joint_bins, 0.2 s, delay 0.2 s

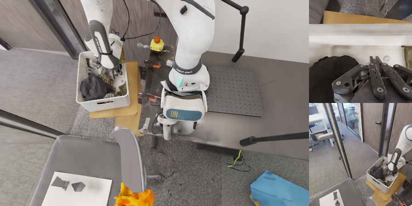R joints -1 47 -7 -131 -9 165 -18, 411 -70 78, -23 -9 -97, -34 94 -1, 10. Camera 72 482 935, 7 -39 -92, -99 -17 0

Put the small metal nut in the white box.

128 129 128 129 128 128 128 1
